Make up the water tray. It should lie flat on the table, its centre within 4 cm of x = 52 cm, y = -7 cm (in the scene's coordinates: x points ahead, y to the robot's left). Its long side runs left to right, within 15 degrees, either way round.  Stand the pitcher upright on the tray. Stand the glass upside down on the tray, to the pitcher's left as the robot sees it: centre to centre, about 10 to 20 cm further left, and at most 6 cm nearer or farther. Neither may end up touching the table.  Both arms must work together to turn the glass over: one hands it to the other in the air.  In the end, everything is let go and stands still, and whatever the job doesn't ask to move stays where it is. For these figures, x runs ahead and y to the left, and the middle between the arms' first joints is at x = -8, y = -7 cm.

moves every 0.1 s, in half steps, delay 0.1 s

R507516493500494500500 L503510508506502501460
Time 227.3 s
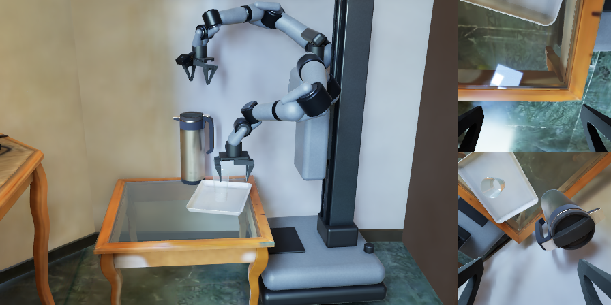C520 R471604735498600500425499566089e543543764 L503675656500600499600500509089e561589606

R512530483500488500500 L508522517512506499460
R523550470498482498500 L512536523518508498466
R524560462496478498500e502502500 L513540527522508498486
R521552468496480498500e505498492 L512536521518506498500e500500502
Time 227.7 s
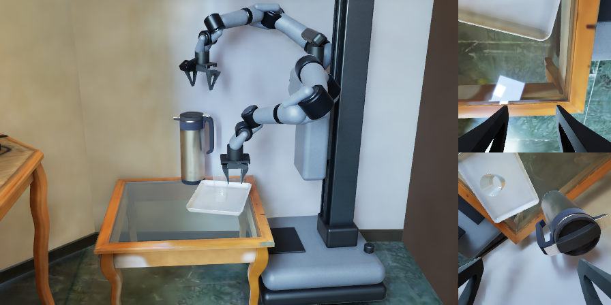C520 R474611732498600501420498560089e543544766 L505679660500600509600500504042e562590605

R520550476500482500500 L514538519518504496500e498498504
R524550462500476502500 L506534525518508500500
R530560461498476498500 L503532536522510502500
R527566468498478496500 L513540535524510498500
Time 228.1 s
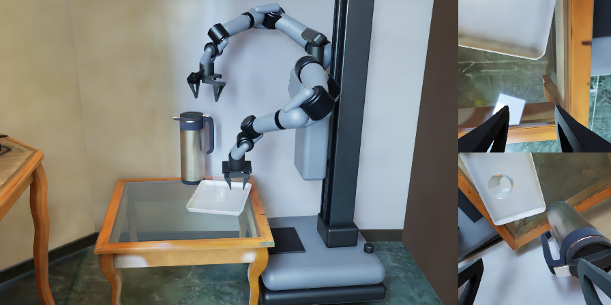C520 R478621726497600501412497547089e543544766 L507687664502598522600498499041e563591605

R527568468500478496500 L513542531524508498500
R529566467500478498500 L511542529522508498500
R530566463498478498500 L513542531522508496500
R530568463498476496500 L511540535522508498500
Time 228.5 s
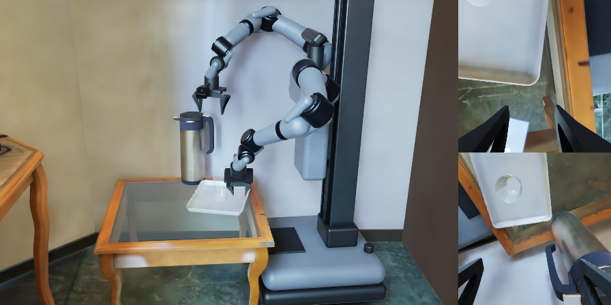C520 R483633720498600501406497533089e539547766 L509695669505593537600498493041e563597604

R529568467498478496500 L511538537522508498500
R527570468500480498500 L513538535522508498500
R523572472500480498500 L509536533522508500500
R523572472500482498500 L511534531520508500500
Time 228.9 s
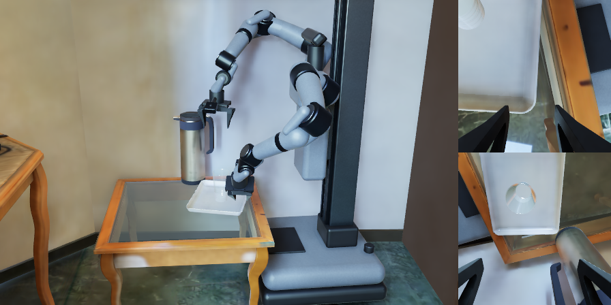C520 R488645714499600500402499520089e534550765 L511702675508586550599498487041e562604604

R520574478500484498500 L507526527516508500500
R516576479500488498500 L504520522512506499500
R514578483500490498500 L502516520510504501500
R509574487498494498500 L503510514506504501500
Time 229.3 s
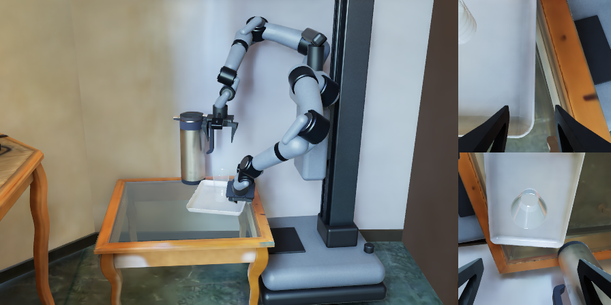C520 R492659710499600501401499510089e527557762 L513707678510581558599499484041e561609605

R501566494 L503504510
R498556498 L497498506
R500546496 L497498506
R500534496 L497498506
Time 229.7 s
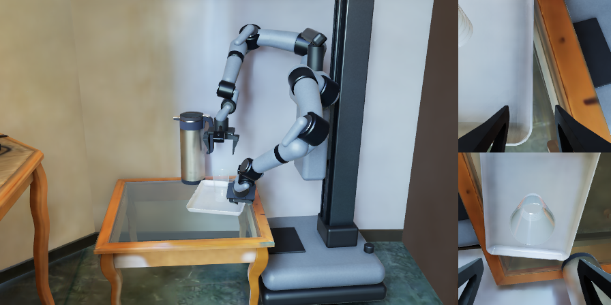C520 R492671710500600501400500509089e522564761 L513708679511580559599499483041e561611605

R498528498 L497498506
R496524498 L497498506
R496522498 L498498504
R498520498
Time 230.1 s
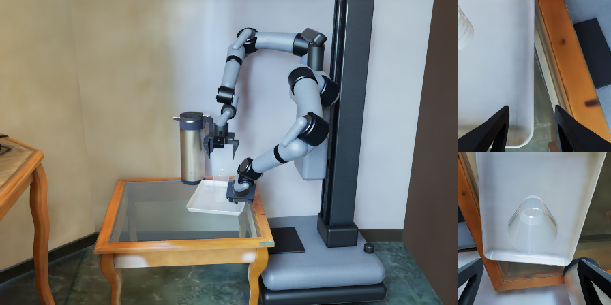C520 R492675710500600501400500509089e520567760 L513708680511580559598499482041e560611605

R498518498
R498516498
R498516498
R498516498
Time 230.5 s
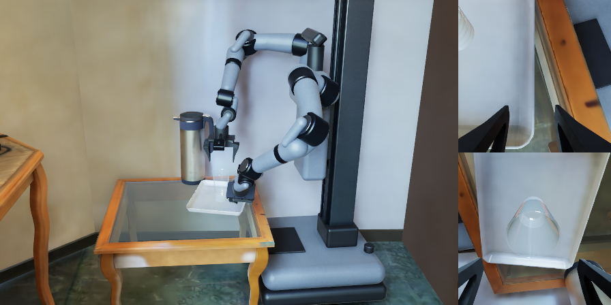C520 R493678710500600501400500509089e518569760 L513708680511580559598500482041e560611606

R498512498
R498508496
R496506496
R496504498
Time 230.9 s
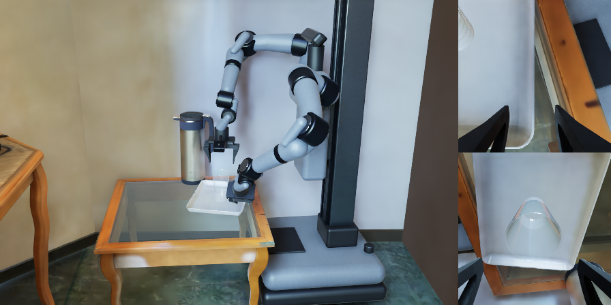C520 R493679710500600501400500509089e518570759 L513708680511580560598500482041e560611606

R496504498
R496504498
hold
hold
hold
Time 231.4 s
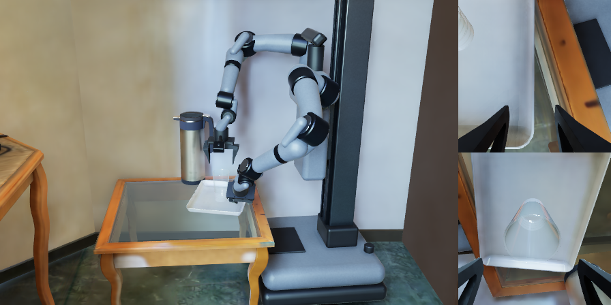C520 R492680709500600500400500509089e518570759 L513708680511580559598500482041e560612606

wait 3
R500518496 L499520512
R499536490 L498538526500504500500
R501560490 L503548536
R503572492 L511546537
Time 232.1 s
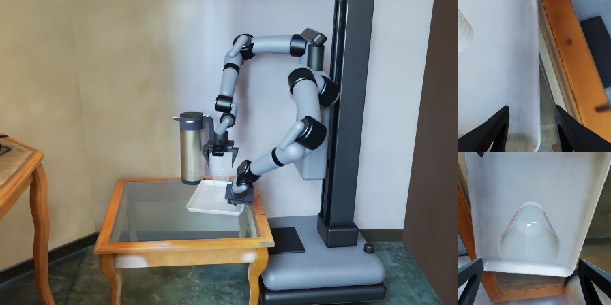C520 R491684709500600500400500509089e516574758 L512712683512580559598500480041e559615607

R504548496 L508528521
R506548497 L503512506
R498556496
R502564498 L500504498
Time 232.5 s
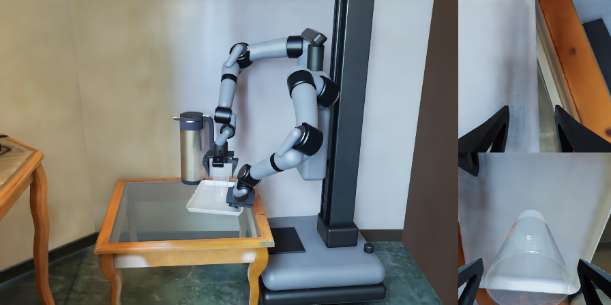C520 R491695708499600500400499509089e513582756 L513716687513579559598499479041e557620609

R508554501
R503526494500498500460 L500500498500498500460
R500508498500498500460 L500500500500498500460
R500498498500500500460 L500500500500500500473
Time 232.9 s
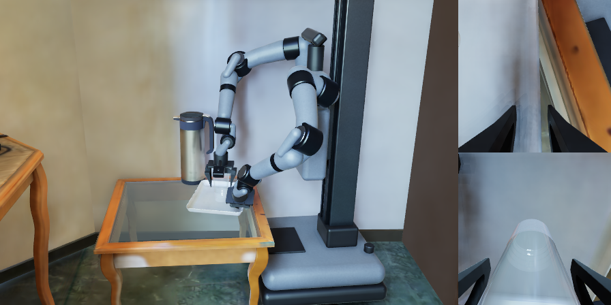C520 R492704708500600501400500508068e511589754 L513716686512580559598500480020e557620609

R498498500500500500460 L502500500500500500489
R500498500500500500460 L502500500500500498489
R500498500500500500460 L500500500500500500489
R498470500
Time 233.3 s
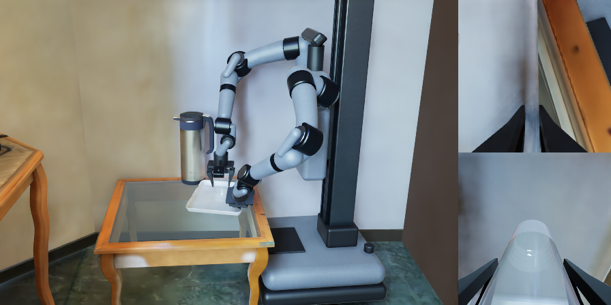C520 R492704708500600501400500508061e511588754 L513716686512580559598500480012e557620609

R500444500
R498422500
R492416499
R492416497
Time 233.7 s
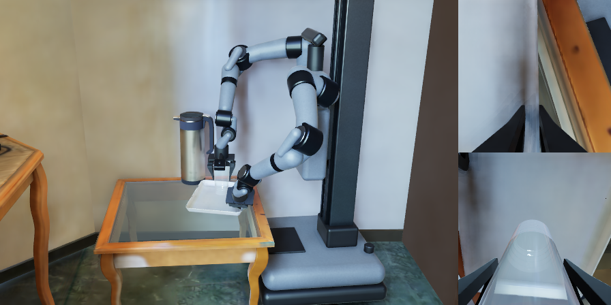C520 R492695708500600501400500507061e513582756 L513716686512580559598500480012e557620609

R496444500
R496442498
R502432498
R496414496
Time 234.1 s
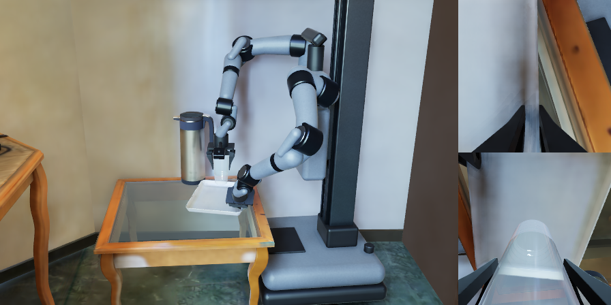C520 R493683708501600501400501507061e516573757 L513716686512580559598500480012e557620609

R490438497
R496444502
R504442498
R501434494
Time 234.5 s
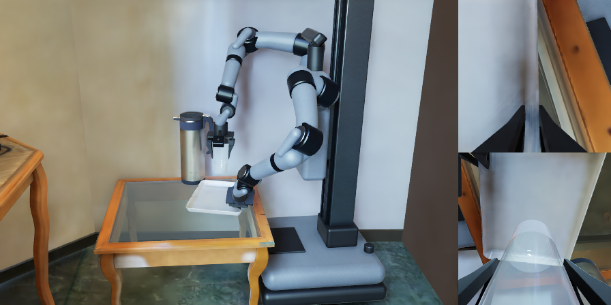C520 R492672709501600501400500507061e520565759 L513716686512580559598500480012e557620609

R494442495
R500460500
R500468498
R500470496
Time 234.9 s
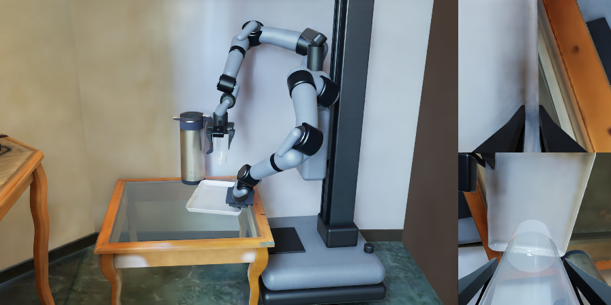C520 R492664708500600501400500507061e524559760 L513716686512580559598500480012e557620609

R500472496
R500474498
R500478498
R500480496
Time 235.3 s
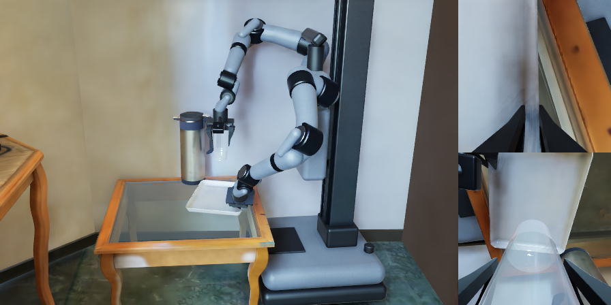C520 R492660708500600501400500508061e526557760 L513716686512580559598500480012e557620609

R500480496
R500478496
R500480496
R498486496
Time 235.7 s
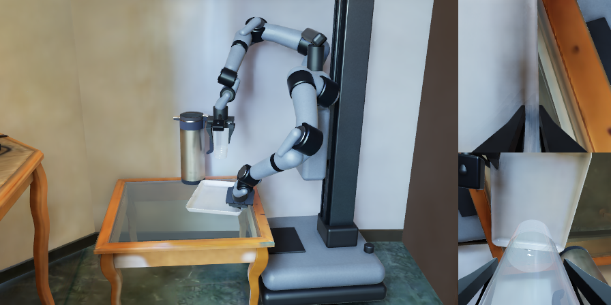C520 R492658708500600501400500508061e527556761 L513716686512580559598500480012e557620609

R500492496
R500492498
R500492498
R502492496
R500494496
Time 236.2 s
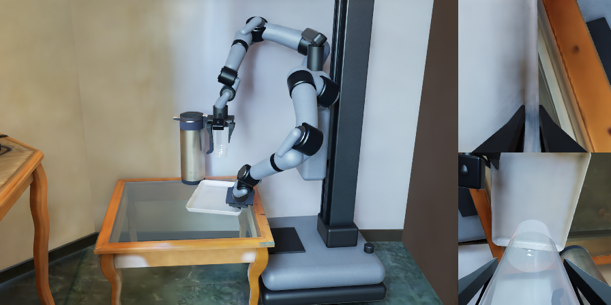C520 R492657708500600501400500508061e528556761 L513716686512580559598500480012e557620609

hold
hold
hold
L493484485
L487468473500498500490
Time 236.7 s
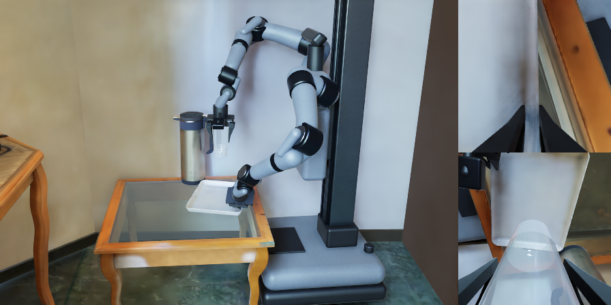C520 R492656708500600501400500508061e528555761 L513716686512580559598500480012e557620609

L471474449500494498490
L452486431498492500490
L453498429496492502490
L449502447496490500491
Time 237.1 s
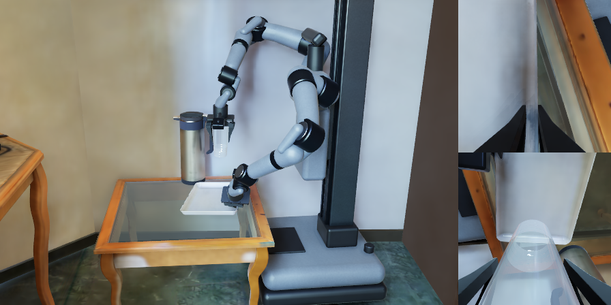C520 R492656708500600501400500508061e528555761 L507712679510579561599501483010e558617608

L435504466498488498491
L422502474498488498491
L451500491500494500491
L452500499500494500491
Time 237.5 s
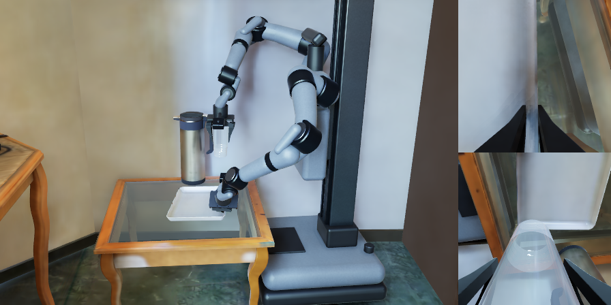C520 R492656708500600501400500508061e528555761 L495713672506580560600501490010e555618609

L438500500500490498491
L420498500500488498491
L450498501500492500491
R499498494496502496490 L453498510500494500491
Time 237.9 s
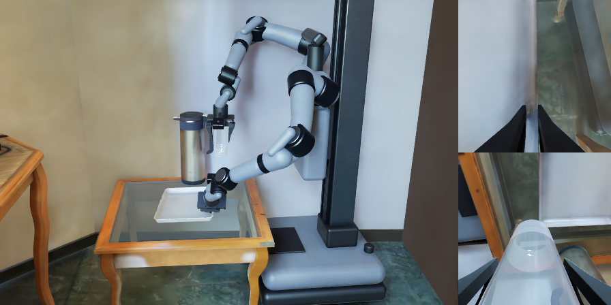C520 R492656708500600501400500508061e528555761 L483713672502580560600500496010e551622612

R497496488493504491490 L438498514500492498491
R495496485491506491490 L420498514500488498491
R493500491495504493490 L447496511500494500491
R496500484491506489490 L450496515500494500491
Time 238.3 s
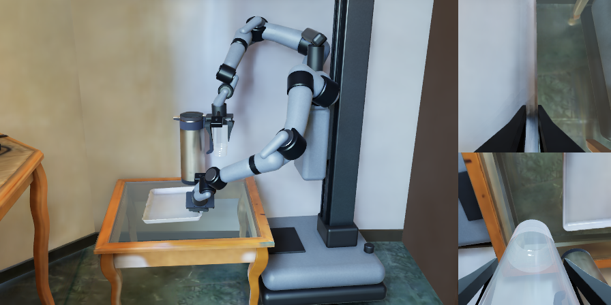C520 R492655706504600498401504510061e527556761 L472713673499579561600500503010e545626617

R493496473485508485490 L440496518500494500491
R489494469482508482490 L424496521500490500491
R491494463480510476490 L436508518500492500491
R488492457476512474490 L447522513500494500491
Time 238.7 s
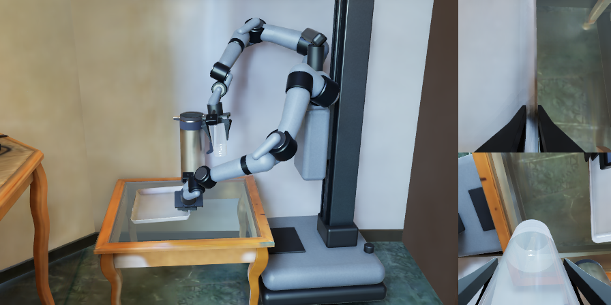C520 R490653701514598488402516514061e526558761 L460714676495580560600500508010e539630623

R486490452475514471490 L475518508500498498527
R491492451475514469490 L497510508500500498527
R491492451475512469490 L505482486500502498523
R491490451475512471490 L505456468500500500505
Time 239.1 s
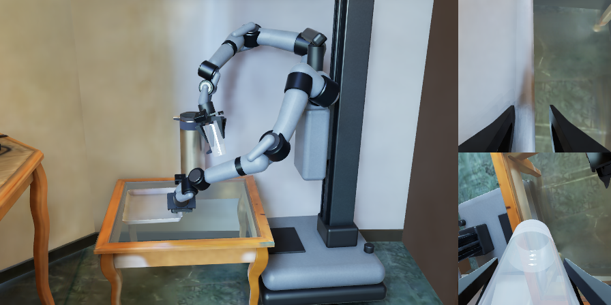C520 R487650693530591470409537520061e522562761 L455716677494579560599500510033e536632628

R494492457478510476490 L507438452504498502500
R495496463482510478490 L505432444506498505500
R495496465482508480490 L509434445508498505500
R496498476487504487490 L507456465506500505500
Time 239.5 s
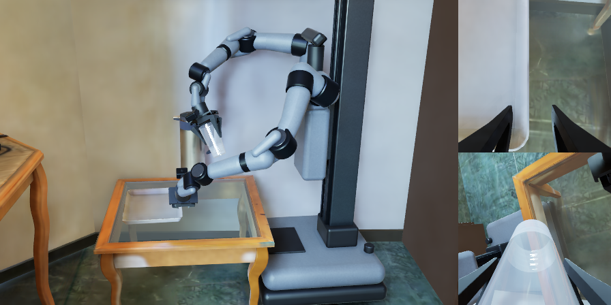C520 R485648686540580456418553520061e518567760 L457706670493577563599500511035e540627621

R498498478489506487490 L509454467509498509500
R495494469486508483490 L517440467519496512500
R493490465482508478490 L522430460523494512500
R498498480489504485490 L516464461512494505500
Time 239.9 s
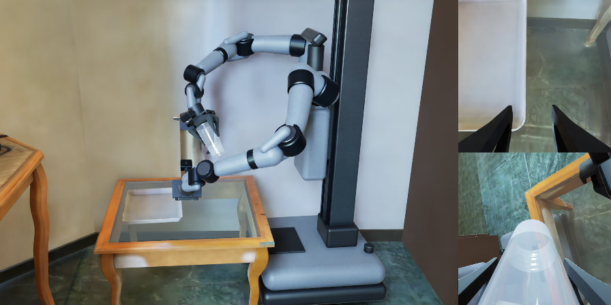C520 R484646681545571447424562519061e516571759 L460694665488569571599505512035e546622614

R500500480489506485490 L517468465511496507540
R499494472486508483490 L518446476521496512540
R493490465482508480490 L524434462523494512532
R495494467482508478490 L523438450521492512513
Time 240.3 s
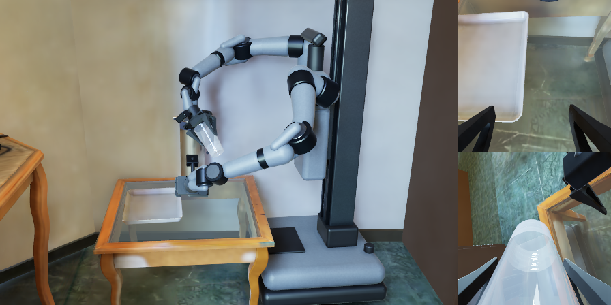C520 R482644676549562439431571517061e513575757 L464686660482559579598508516071e553618608

R497494466482508478490 L526440454521492512505
R497492466482508478490 L526438460523494512500
R495492465482508478490 L526436458523494512500
R495492465482508478490 L526436458521494510500
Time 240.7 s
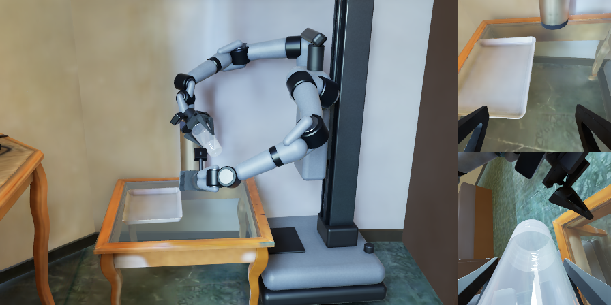C520 R481642671552548429442581512061e511580755 L469673652474543586596513523079e561612603

R497492466482508478490 L530438463521496510500
R497490464482508478490 L528436462523496512500
R495490465482508478490 L528438460523496512500
R495490465482508478490 L528438460521496510500
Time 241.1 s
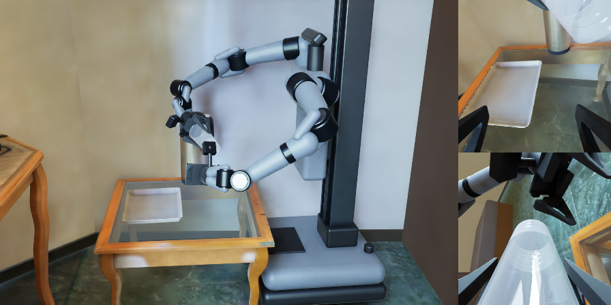C520 R479640665553533422454589506061e509585752 L474661645468526591594517529079e566606601

R497490466482508478490 L528436462521494510500
R497490466482508478490 L530436465523494512500
R495490465482508478490 L531442465523496510500
R498494478487506485490 L520468478512498505500
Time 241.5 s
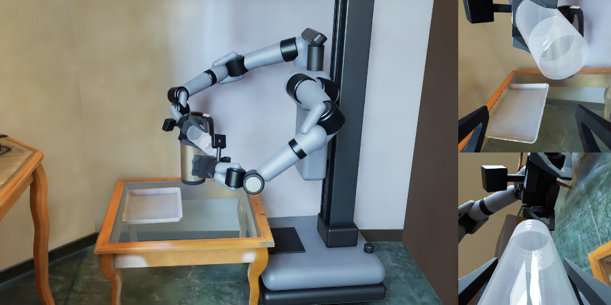C520 R477638659551517416466594499061e508591750 L479647637463508592591519535079e570600600

R500494478489504487490 L516470481510498505500
R498494478489506487490 L516462483513498507500
R498490476487506485490 L518462480513498507500
R500498480489504487490 L516470483510498505500
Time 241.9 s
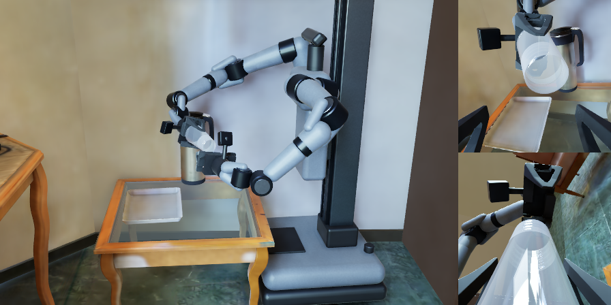C520 R476636655548507413474596493061e507594747 L482640633461498592590520539079e572597600

R498498484491504491490 L513476487508498505500
R499496488493502493490 L509486493
R501496488495502493490 L507488493504500502500
R499496488493502493490 L507486495506500503500
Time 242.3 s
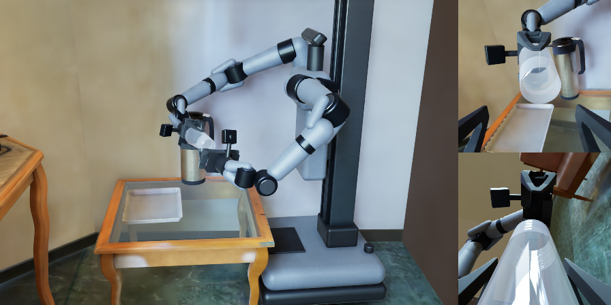C520 R475636653546501411478597490061e507596746 L484637631460492591589520541079e573595600

R501496488493502493490 L507486493
R501498490495502493490 L507488495504500502500
R501496490495502493490 L507488495
R499498490494502495490 L507488495504500504500
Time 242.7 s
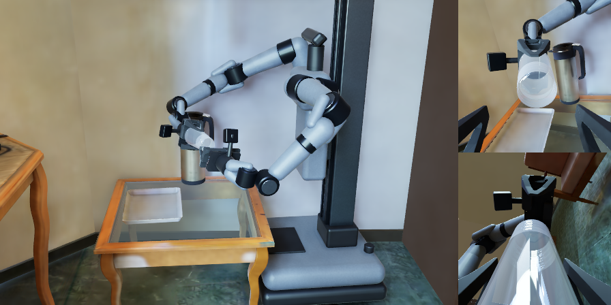C520 R475636652545497411481597488061e507598746 L485635630460489591589520542079e573594600

R501498490494502495490 L507488495
R501500492 L504492496
R501500494 L502496498
R503500494 L502496500
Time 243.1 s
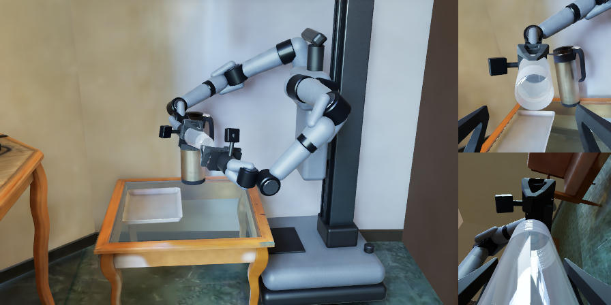C520 R475635651544495410483598486061e507598745 L486633629460487591588520542079e574594600

R502500496 L502496500
R502500496 L502496500
L500496500
hold
hold
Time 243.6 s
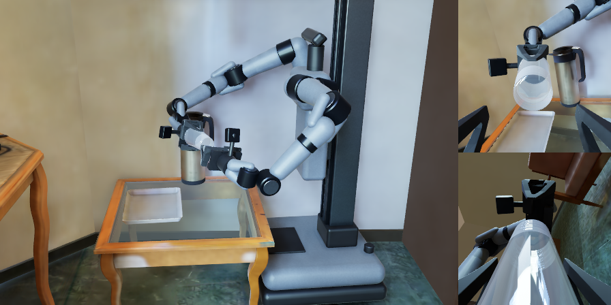C520 R475635651544494410483598486061e507599745 L486633629460487591588520542079e574594600

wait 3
L490498523
L478498546
L468498563
L463500569
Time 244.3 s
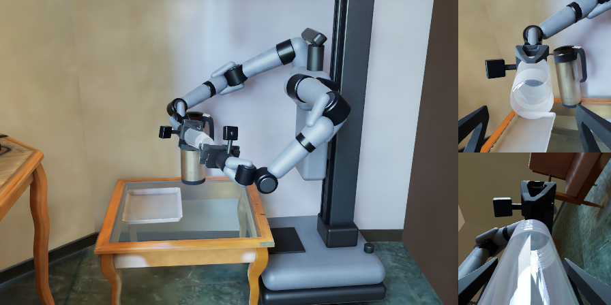C520 R475635650544494410483598485061e507599745 L484633634459488591588520542079e573594600

L471498555
L473498550
L471502549
L480500536502500500460
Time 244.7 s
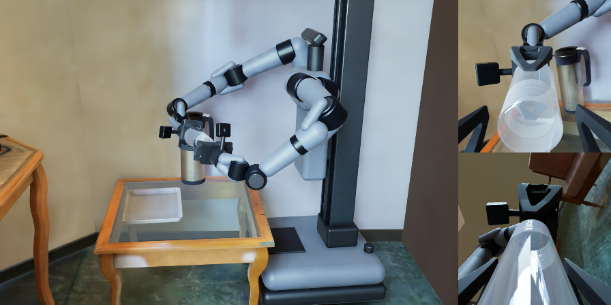C520 R475635650544494410483598485061e507599745 L479634645459488591588520542079e571598600

L491496515502500502460
L494498501500498502460
L496498500500500500460
L498498500500500500460
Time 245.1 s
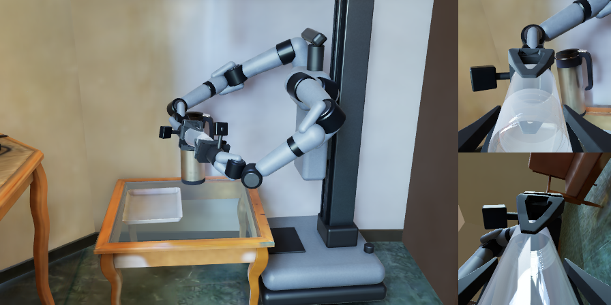C520 R475635650544494410483598485061e507599745 L477634648459486590588519543055e570599600

L496498500500500500460
R498500500500500500530
R500500500500500500530
R500500500500498500527
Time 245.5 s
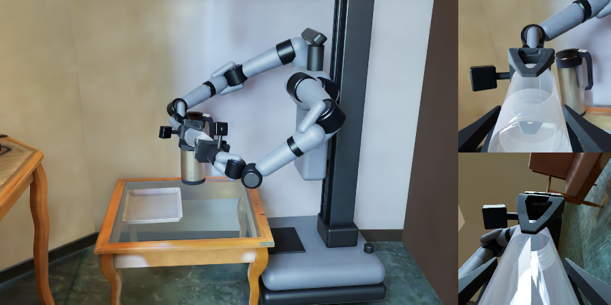C520 R475635650544494410484598485072e507599745 L477634648459487590589519543055e570600600

R498502504502500500508 L498496502
L498496502
R498504502
hold
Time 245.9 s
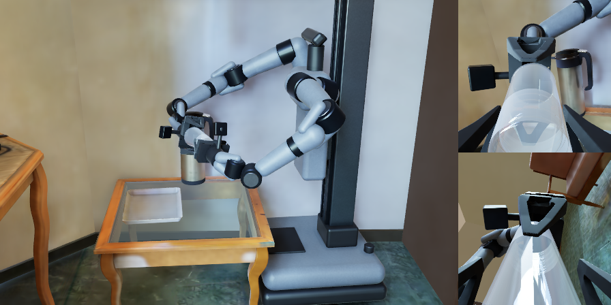C520 R475635650544494411484597485089e507599745 L477634648460486590589519542055e570600600

R490504523
R478504546
R464506565
R457506574
